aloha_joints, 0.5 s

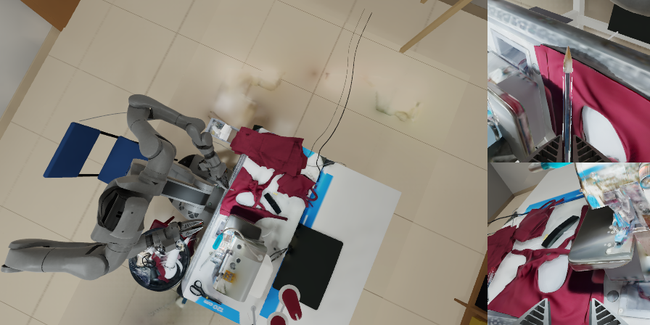R joints -153 -18 14 -168 31 -13 15, 202 -74 179, 70 53 -48, 32 -83 -46, 33. L joints 122 19 -46 -156 90 -53 0, 247 170 124, 60 -54 -60, 2 75 -66, 5. Camera 310 282 1206, -3 6 -100, 91 42 0
[2.132, 0.334, -0.799, -2.715, 1.565, -0.933, -0.005, 0.05, -2.666, -0.317, 0.250, -2.938, 0.547, -0.226, 0.257, 0.28]

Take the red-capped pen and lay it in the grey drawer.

[2.161, 0.411, -0.944, -2.681, 1.494, -0.997, -0.065, 0.02, -2.796, -0.250, 0.289, -2.917, 0.471, -0.054, 0.245, 0.28]
